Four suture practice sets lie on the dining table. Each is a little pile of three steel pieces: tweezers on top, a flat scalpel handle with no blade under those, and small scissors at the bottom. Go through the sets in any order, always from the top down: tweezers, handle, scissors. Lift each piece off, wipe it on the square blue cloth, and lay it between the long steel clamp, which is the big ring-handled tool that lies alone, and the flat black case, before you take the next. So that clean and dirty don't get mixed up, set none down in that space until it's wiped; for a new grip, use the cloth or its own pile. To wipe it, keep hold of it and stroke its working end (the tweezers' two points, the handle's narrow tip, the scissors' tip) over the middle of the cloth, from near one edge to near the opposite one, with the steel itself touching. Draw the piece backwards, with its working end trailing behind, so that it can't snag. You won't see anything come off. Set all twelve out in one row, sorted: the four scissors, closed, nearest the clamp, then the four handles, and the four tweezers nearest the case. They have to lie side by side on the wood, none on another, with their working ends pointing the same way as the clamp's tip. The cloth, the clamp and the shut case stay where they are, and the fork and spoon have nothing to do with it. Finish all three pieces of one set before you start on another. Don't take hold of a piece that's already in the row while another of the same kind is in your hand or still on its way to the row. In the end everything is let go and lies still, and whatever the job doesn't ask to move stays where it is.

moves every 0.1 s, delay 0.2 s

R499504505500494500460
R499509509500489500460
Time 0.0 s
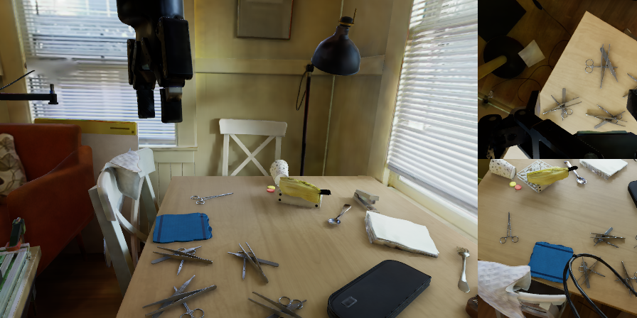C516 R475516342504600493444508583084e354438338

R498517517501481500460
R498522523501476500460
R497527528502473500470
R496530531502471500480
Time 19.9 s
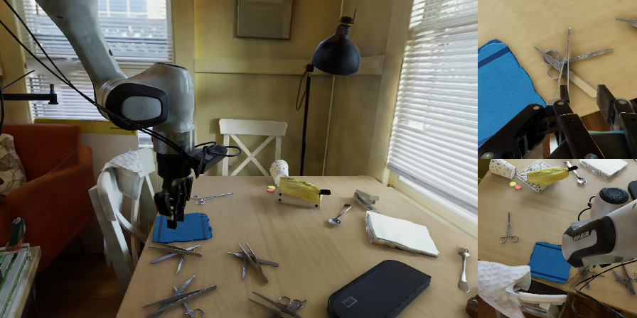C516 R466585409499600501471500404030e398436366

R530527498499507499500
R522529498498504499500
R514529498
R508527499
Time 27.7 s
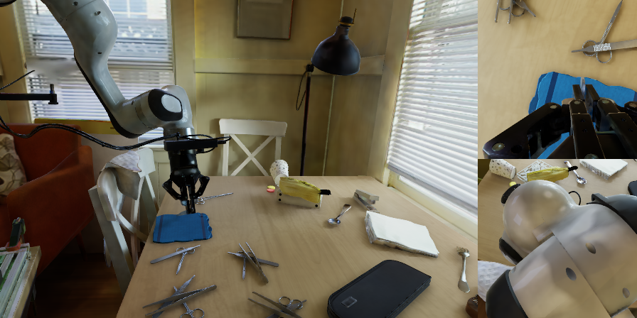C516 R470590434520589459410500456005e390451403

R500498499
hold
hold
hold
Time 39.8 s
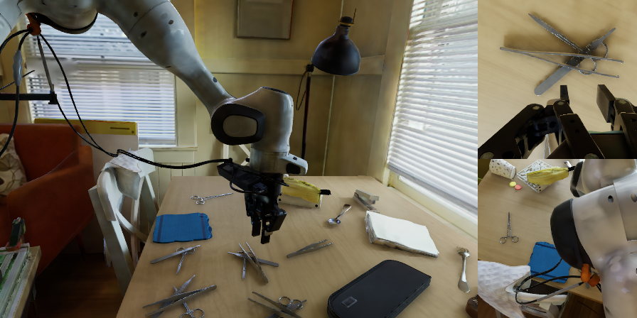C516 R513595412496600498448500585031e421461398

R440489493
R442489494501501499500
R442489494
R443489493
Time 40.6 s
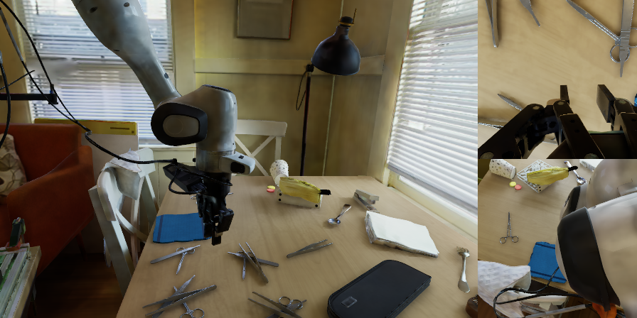C516 R484595409498600497445501583031e407446389

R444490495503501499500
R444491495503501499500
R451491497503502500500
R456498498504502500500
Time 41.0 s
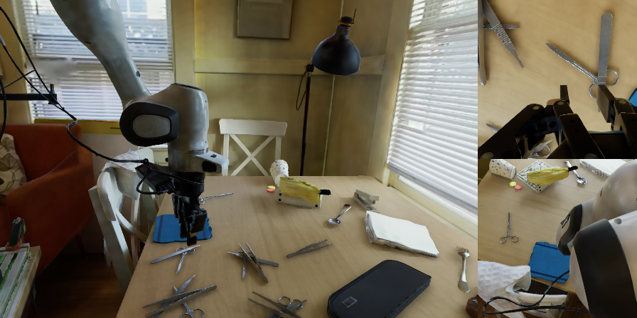C516 R470594406499600497444502582031e401441382

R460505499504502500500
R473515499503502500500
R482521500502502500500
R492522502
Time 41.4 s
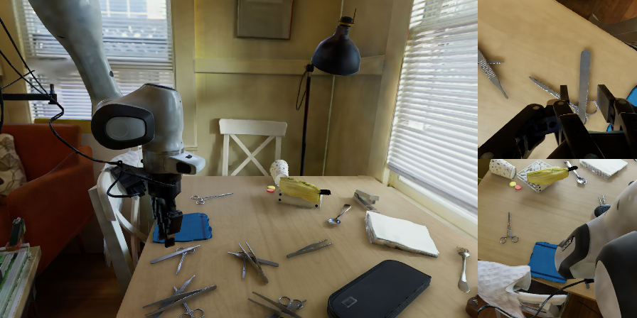C516 R458595405500600499443501582031e398438376

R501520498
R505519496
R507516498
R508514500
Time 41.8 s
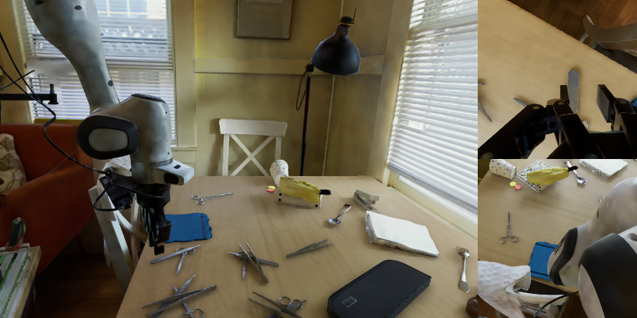C516 R453601405500600501444499583031e398440380

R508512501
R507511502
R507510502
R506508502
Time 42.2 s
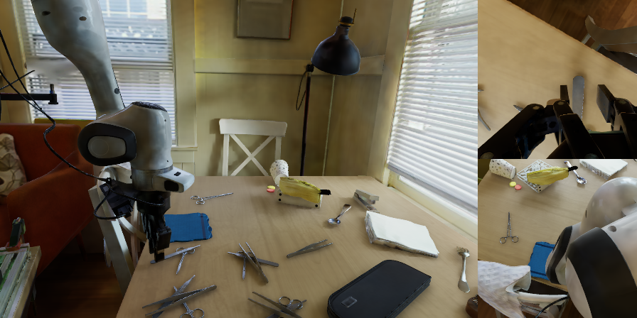C516 R454604405500600500444500583031e401442384

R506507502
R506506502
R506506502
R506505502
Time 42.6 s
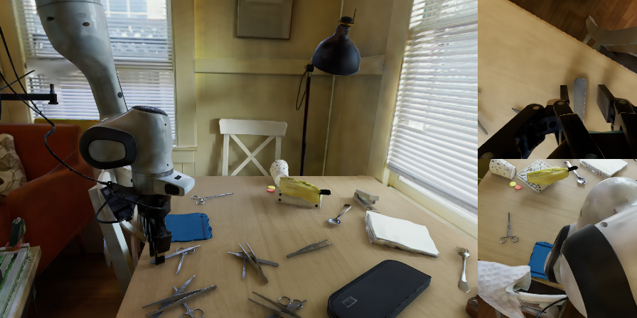C516 R454606405500600500444500583031e402443386

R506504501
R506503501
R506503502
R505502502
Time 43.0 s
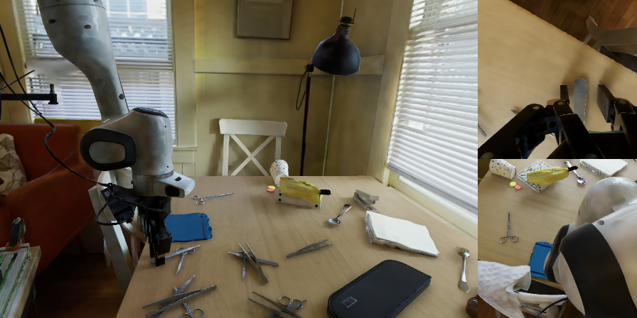C516 R454607405500600500444500583031e403444387

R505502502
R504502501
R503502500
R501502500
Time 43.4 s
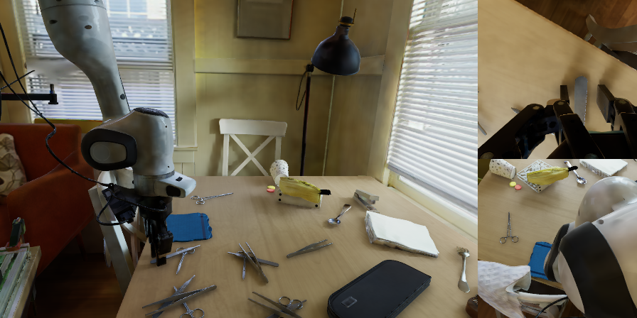C516 R455607405500600500444500583031e403444387

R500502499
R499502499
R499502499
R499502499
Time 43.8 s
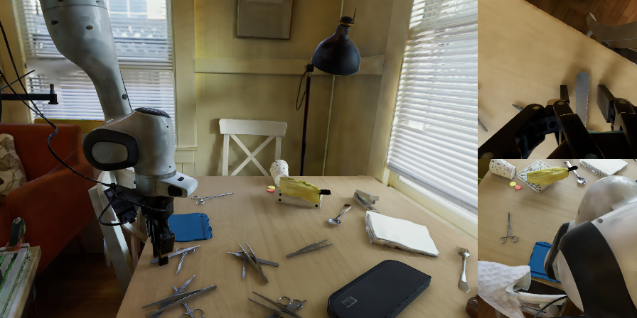C516 R456607405501600500444500583031e403444387

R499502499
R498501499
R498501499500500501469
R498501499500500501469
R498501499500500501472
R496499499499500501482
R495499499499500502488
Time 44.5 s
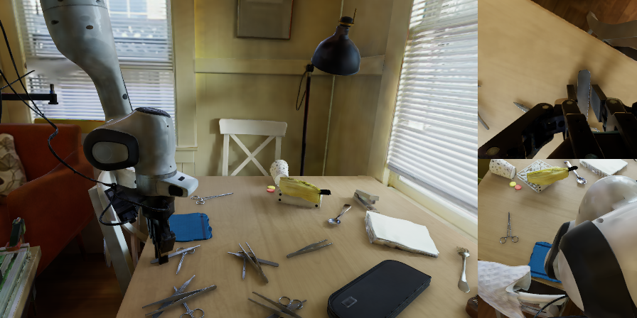C516 R456607405501600501444500583014e403444387

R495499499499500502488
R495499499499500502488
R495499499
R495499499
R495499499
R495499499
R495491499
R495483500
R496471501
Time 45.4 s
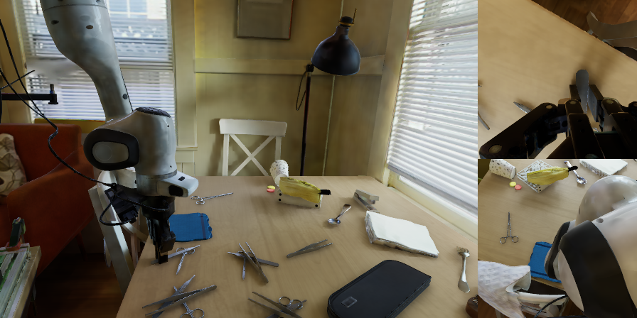C516 R456607405501600500444500583012e403444387

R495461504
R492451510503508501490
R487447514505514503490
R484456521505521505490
